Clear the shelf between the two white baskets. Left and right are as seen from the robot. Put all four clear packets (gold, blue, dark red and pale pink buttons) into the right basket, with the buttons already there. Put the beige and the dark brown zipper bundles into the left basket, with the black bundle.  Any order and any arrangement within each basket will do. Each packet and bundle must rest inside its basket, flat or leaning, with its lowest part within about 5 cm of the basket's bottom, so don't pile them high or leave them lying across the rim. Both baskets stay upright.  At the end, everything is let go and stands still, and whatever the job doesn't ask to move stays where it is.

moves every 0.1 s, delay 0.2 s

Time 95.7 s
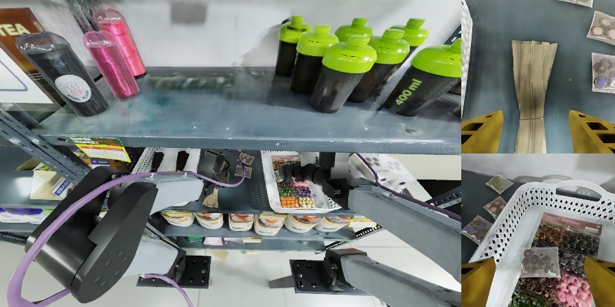C549 R560621342474560576595503530085 L485640342506575566600500491060

L501524499
L501520501
L501517502
L501512501500500500495
L500509500500499500495
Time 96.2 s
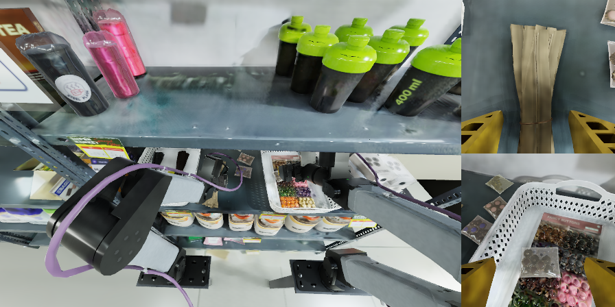C549 R560621342474560576595503530085 L484647342506575566600500490060

L500508499499500500490
L500508499498500500490
L499509498498500501490
L499510497497499501490
L499508497498499501490
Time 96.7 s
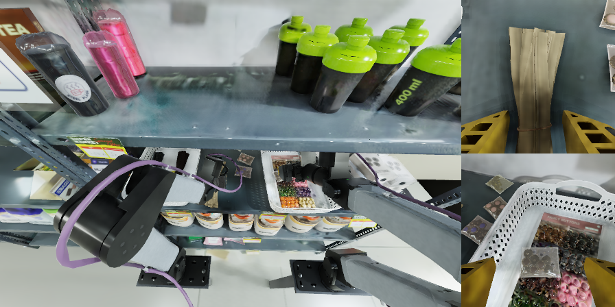C549 R560621342474560576595503530085 L485647343507574567600500490046

L499505498498500500490
L499504497498500501490
L499505496498500501495
L499505497498500501495
L499504497498499501495
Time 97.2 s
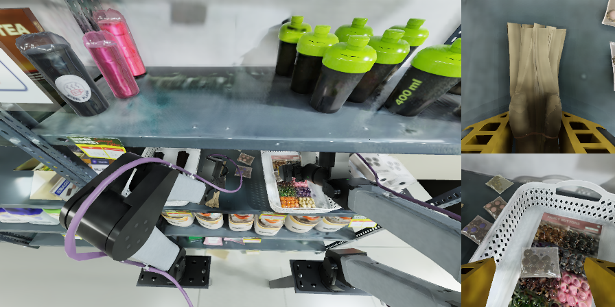C549 R560621342474560576595503530085 L485648343507574567600500490036

L498504496498499501505
L498504496
L497504497
L497504497
L497504497
L498504497
L498504497
L498494495503499500500
L498485494508499500500
L498468491517499499500
L501451492525499498500
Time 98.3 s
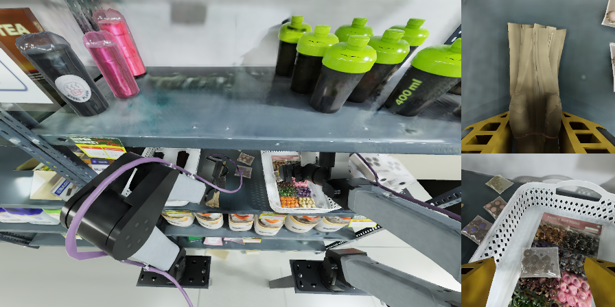C549 R560621342474560576595503530085 L485648343507573568600500491036

L505431503535499496500
L508415517543498493500
L509406528546496493500
L509401533547496493500
L509395533548495494500
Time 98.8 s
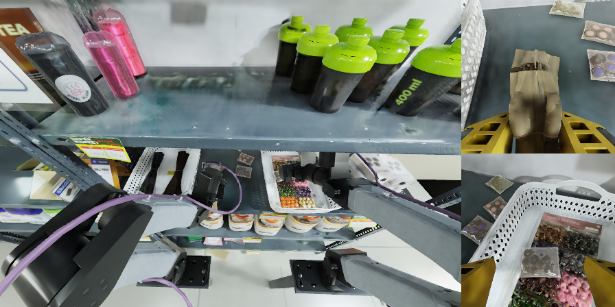C549 R560621342474560576595503530085 L484638337507557582599502490036

L507390530549495494500
L505384521549496496500
L503379515550496497500
L502389509546498502500
L502402505541500508500
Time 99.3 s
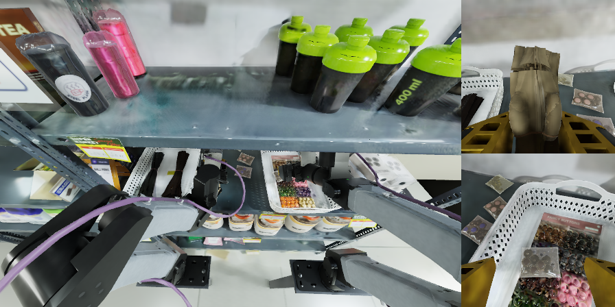C549 R560621342474560576595503530085 L487614346505517598600506494036

L501425501533501515500
L502440499528503520500
L503448499525504525500
L505452497523506528500
L507455496520507528500
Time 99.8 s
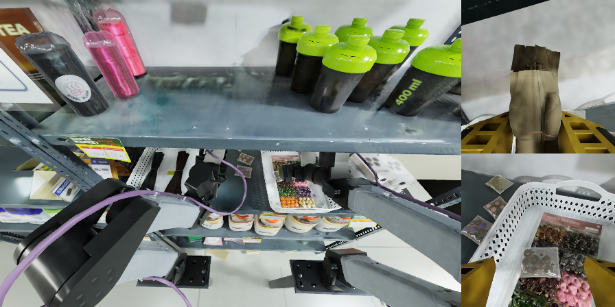C549 R560621342474560576595503530085 L487597348507489599596526496036

L508457495519508526500
L501457493517507523500
L493461493515506521500
L471470493509499510500
L454481493503492500500
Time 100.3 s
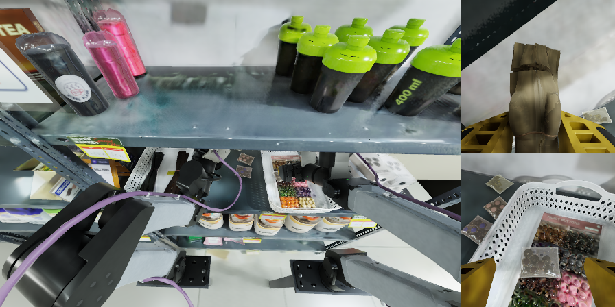C549 R560621342474560576595503530085 L486592349517483597582557495036

L449496493498488487500
L451505494496488477500
L450514495496489469500
L443516495497489466500
L437517493498491464500
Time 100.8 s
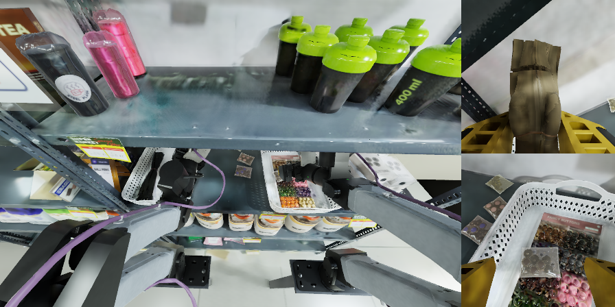C549 R560621342474560576595503530085 L468594348503488599585553504036

L437519494498494464500
L445520494495499467500
L455519496492504470500
L471522505486509476500
L483526516481512481500
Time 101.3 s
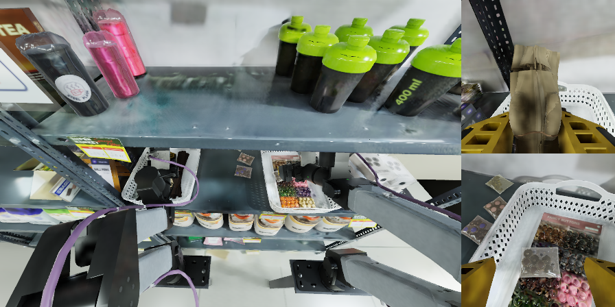C549 R560621342474560576595503530085 L437609344477506597596517521036

L497537528478513487500
L505549532476513492500
L507548527481510496500
L506534524488508500500
L504512522496506503500
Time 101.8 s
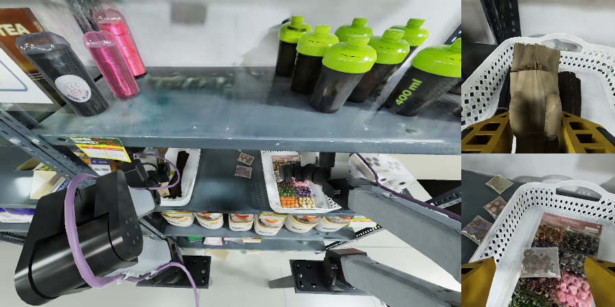C549 R560621342474560576595503530085 L428631348487543589599497515036

L500500521501505505500
L500495515502503505500
L498488513504503505500
L498483513506502505500
L498483513506503505500
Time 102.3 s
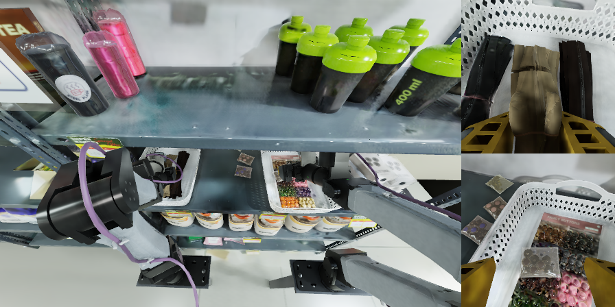C549 R560621342474560576595503530085 L430643351493556583599496511035

L498483513506502504500
L498483513506502504500
L498483512506502504500
L497485510505502504500
L498489507504501503500
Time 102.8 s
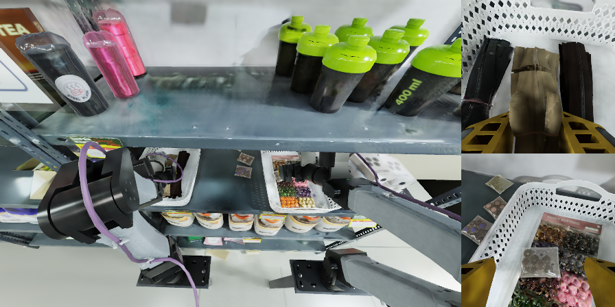C549 R560621342474560576595503530085 L430642352493555583599497510035

L499491505503501502500
L499492503503500501500
L499493503
L499493503
L499494502
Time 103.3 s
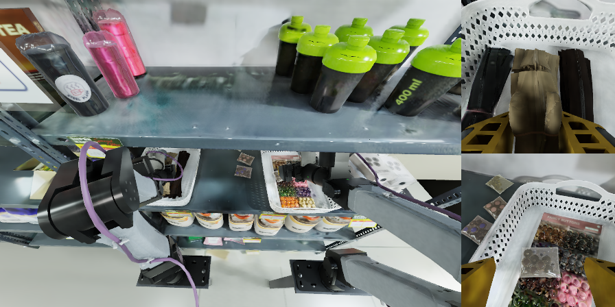C549 R560621342474560576595503530085 L430641354493553584600499509035

L499495502
L500495501
L500496501
L500497501
hold
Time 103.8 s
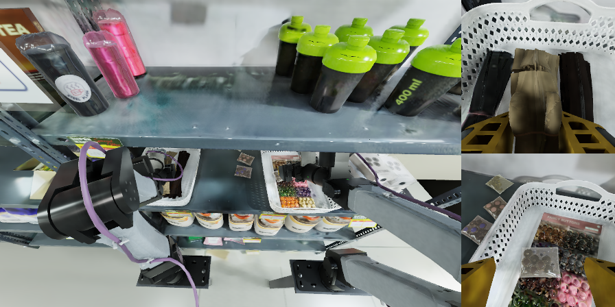C549 R560621342474560576595503530085 L430640354492552585600500509035

hold
hold
L500500500500500499514
L500500500500500499514
L500500500500500499509
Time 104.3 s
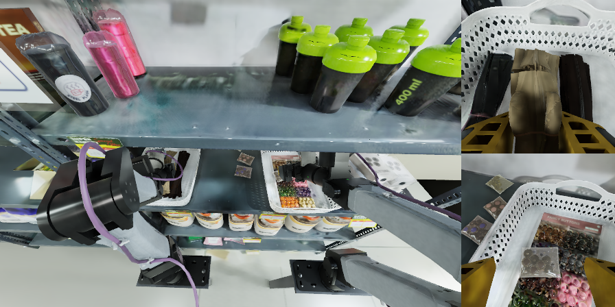C549 R560621342474560576595503530085 L430639355492551585600500509037

hold
hold
hold
L500489499500499500500
L500476499501498501500
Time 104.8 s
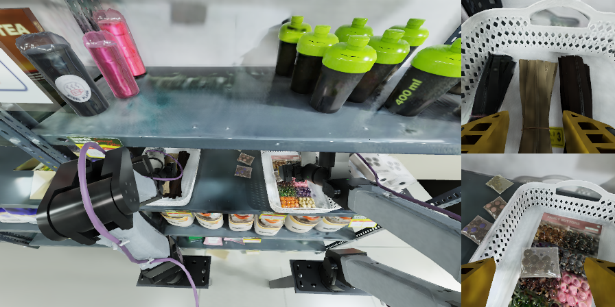C549 R560621342474560576595503530085 L429639355492551586600500509048

L501454498501492503500
L502444495500487505500
L510469486493481505500
L513501477486476504500
L513534461481471503500
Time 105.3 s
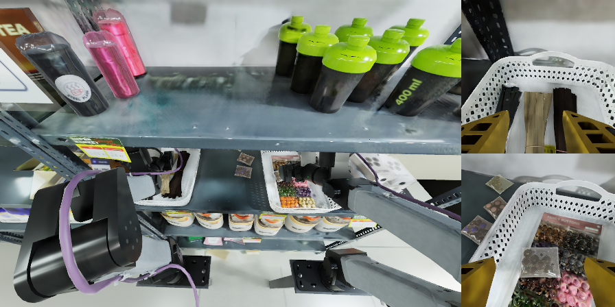C549 R560621342474560576595503530085 L432617357486538591599505513048

L507544448481468504500
L489539428487468505500
L475532415492470504500
L463526416495473503500
L461523426494478501500
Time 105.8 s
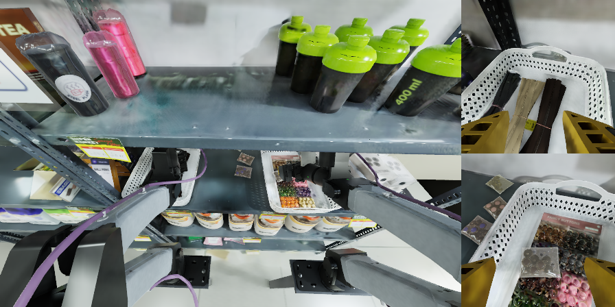C549 R560621342474560576595503530085 L442617346465542584593510534048

L462524437490481499500
L466527442486484496500
L475531446484487493500
L481534448482490490500
L486532450481490487500
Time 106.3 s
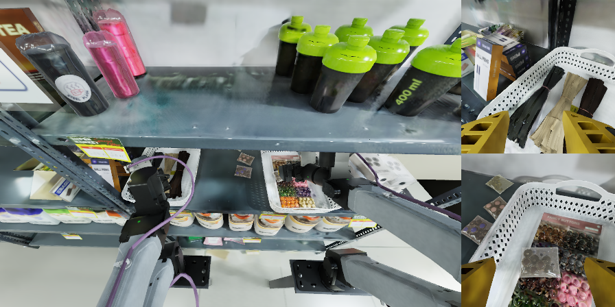C549 R560621342474560576595503530085 L428612322443534575580505559048

L487525451481489486500
L487511452479487483500
L485499451478485481500
L493494451476486478500
L503498451475489476500
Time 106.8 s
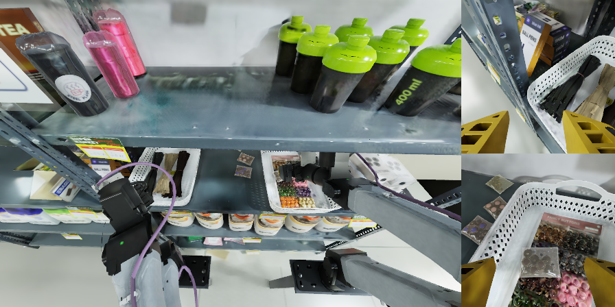C549 R560621342474560576595503530085 L417610304433547557566503575048

L524497446481493482500
L538493440488494488500
L545497445492496494500
L545499454494497497500
L533512474492501493500
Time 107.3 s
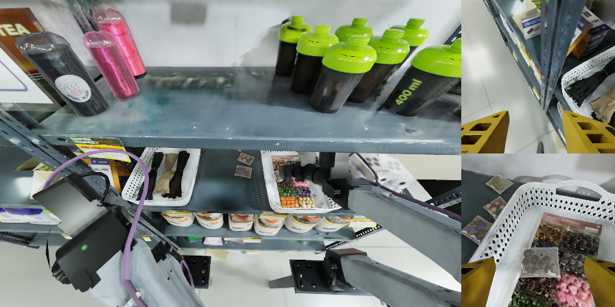C549 R560621342474560576595503530085 L416598288431561539551503586048

L521521486490502490500
L511521493491502491500
L508517495492502493500
L506514496493502494500
L505513495494501494500
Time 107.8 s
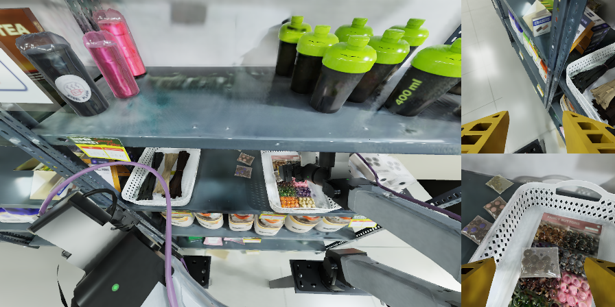C549 R560621342474560576595503530085 L426594278428559537548504588048

L504511496494501495500
L502508497496501497500
L501505500497501498500
L500503501
L499502501
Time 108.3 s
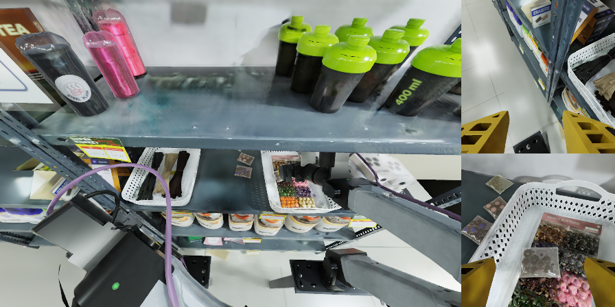C549 R560621342474560576595503530085 L427596277430563535549506587048

hold
L497500497501496500500
L497500497501496500500
L498500498
hold
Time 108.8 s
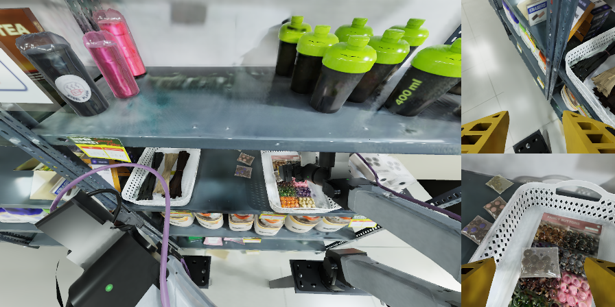C549 R560621342474560576595503530085 L428597277432564536551507586048

hold
L501500503
L501500503
L501500503
L501500503
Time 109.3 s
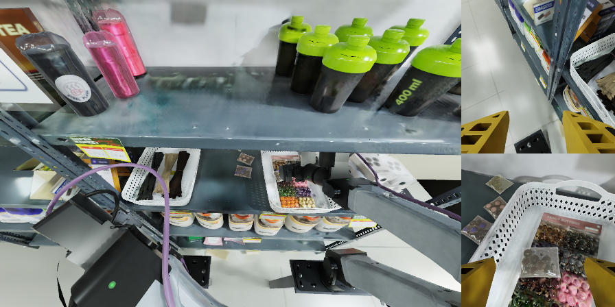C549 R560621342474560576595503530085 L427597276431564533547507588048

L501500502
hold
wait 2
R488501500499502498491
R477502500498505497491
R462502499497508495495
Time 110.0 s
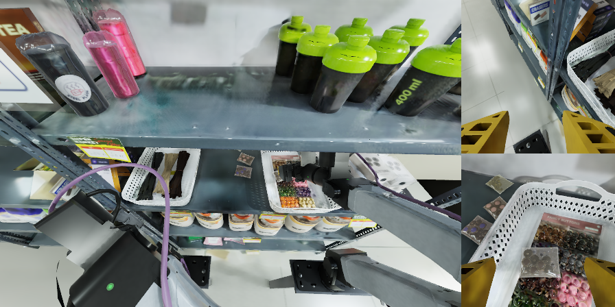C549 R560621342475560576595502530083 L428597277432564535550507586048

R459502499497513494500
R459501500498518493500
R461501498499522492500
R463499495501524492500
R463496493502524491500
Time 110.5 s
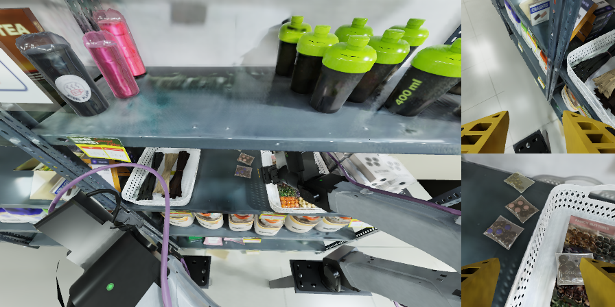C549 R539621340479563575595496530076 L428597277432564535550506586048

R465494492505524491500
R466493492506523491500
R467495490508521490500
R467495489509519489500
R464495491511517488500
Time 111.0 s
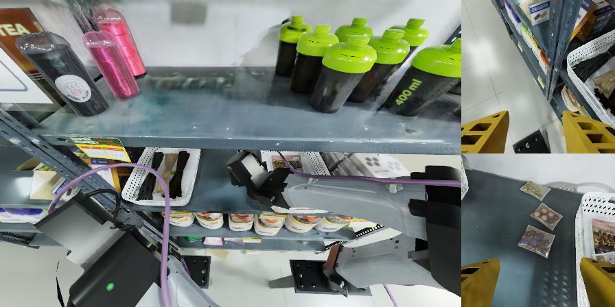C549 R514619337496560580598488514076 L428597277432564535550506587048

R463495492513516487500
R463495498514514487500
R465495502514512486500
R469495509513511486500
R471496512512509485500
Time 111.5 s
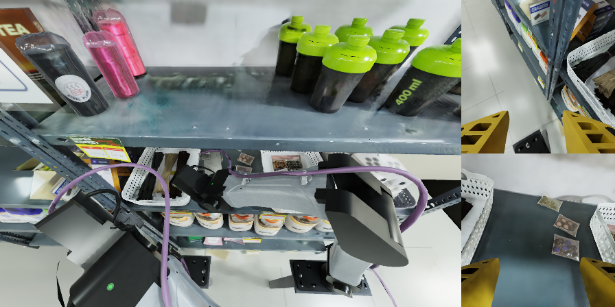C549 R490616335510549587598482499076 L428597277432564535550506587048

R477499511509507484500
R482504508506504482500
R486506505504503481500
R487508504503502480500
R489510506502501480500
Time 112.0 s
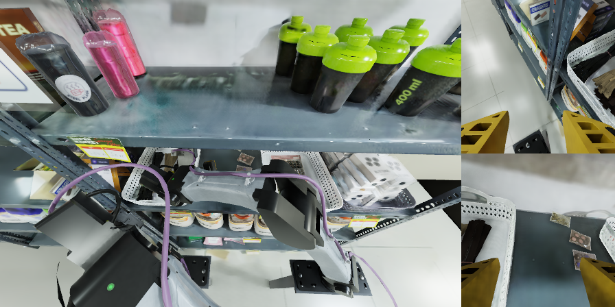C549 R473613341518538591597479490076 L428597277432564535550506587048

R492512508500501479500
R496512515498501478500
R498512521496501478500
R508509534493500477500
R517506548490499477500
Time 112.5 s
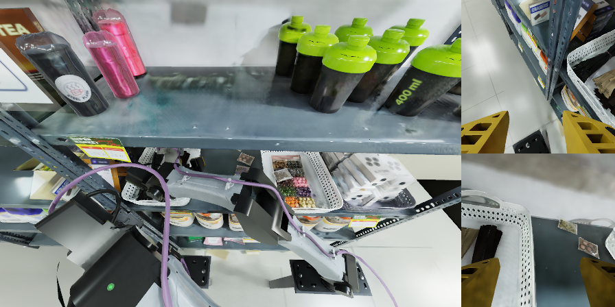C549 R462614345520535592596473490076 L428597277432564535550506587048

R534505562485498477500
R543505568480495478500
R558517561475494475500
R566529552471493472500
R560547534466489473500
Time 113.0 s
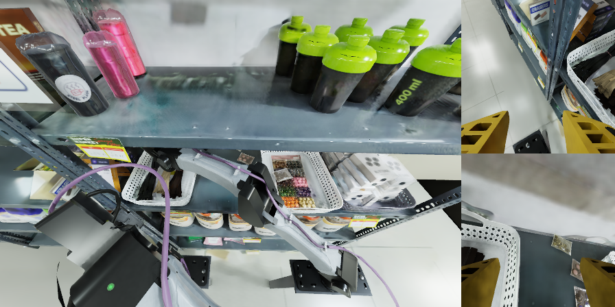C549 R469608367524541588592461493076 L428597277432564535550506587048

R551550521464486477500
R539551506462483483500
R532548497462481488500
R530547490462481491500
R532545487462481493500
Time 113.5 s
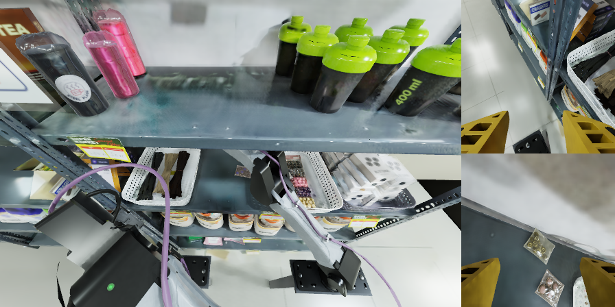C549 R490619384526564572581445519076 L428597277432564535550506587048

R536541482461481495500
R538538478461481496500
R538532473462480499500
R537529470463480501500
R538527464462479502500
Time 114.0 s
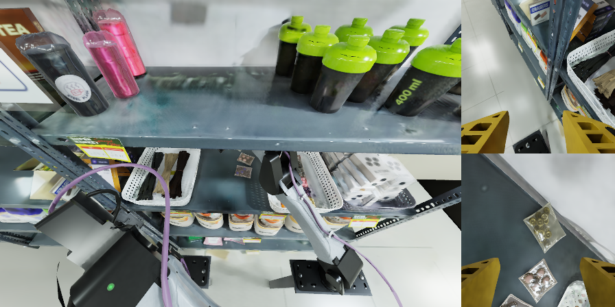C549 R502630384515587547573458554076 L428597277432564535550506587048

R538518461463479504500
R534512462467482505500
R528508464472484505500
R517508469479488503500
R508509472483491501500
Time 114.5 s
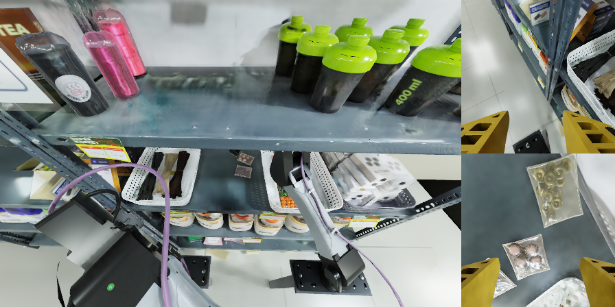C549 R516636379503598518562484577076 L428597277432564535550506587048

R504508475487494500500
R504507478488496499500
R505507480490498498500
R505506482491499498500
R505507484491499498500
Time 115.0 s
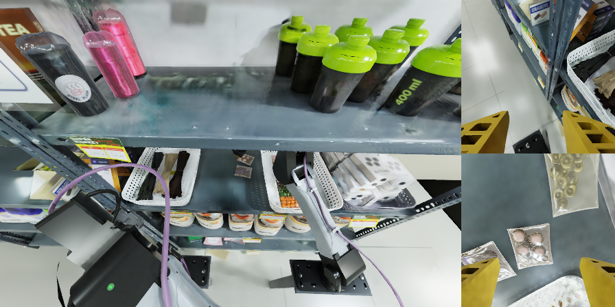C549 R517636376499600509556493582076 L428597277432564535550506587048

R505506486492499498500
R504505490495500498500
R503507495497500499500
R502507498
R500501502
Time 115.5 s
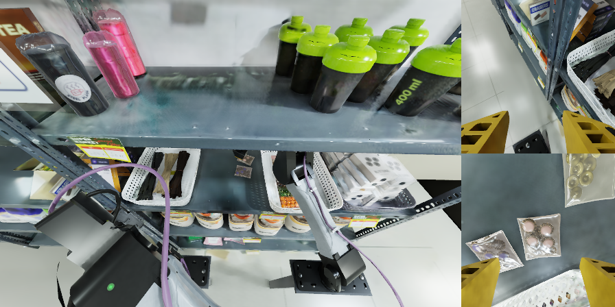C549 R518637372500600502555498584076 L428597277432564535550506587048

R499498504
R499498504
R499498504
R499498504
R499498504
R499498504
R499498504
R500499503
R500500502
hold
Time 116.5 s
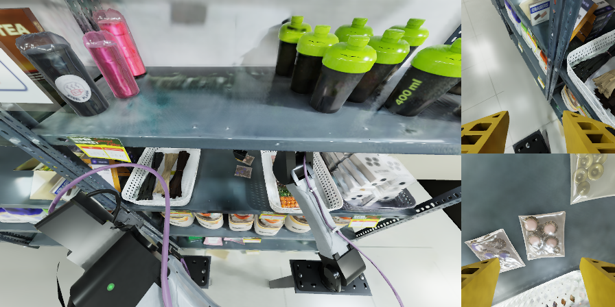C549 R519638371500600501555499584076 L428597277432564535550506587048

hold
hold
R501501499
R501501499
hold
